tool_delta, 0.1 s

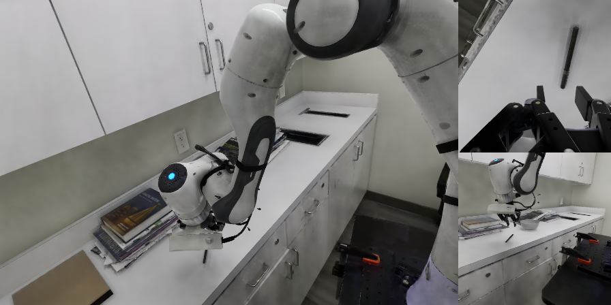R -153 570 581, 3 91 42, -100 0 6, 40. Camera 685, -7 45 89, 99 15 0

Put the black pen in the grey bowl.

R501517530500500500499
